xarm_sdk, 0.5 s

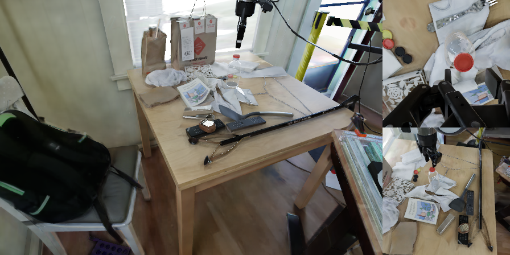R 524 514 259, 1 2 -100, -100 -7 -1, 48. Camera -466 484 571, 75 18 -63, 25 -97 2
arm.set_servo_cartesian([523.7, 514.2, 258.6, -179.3, 1.2, -86.2])
arm.set_gripper_position(462)

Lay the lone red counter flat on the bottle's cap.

arm.set_servo_cartesian([489.3, 478.7, 290.0, -180.0, -0.3, -86.4])
arm.set_gripper_position(464)
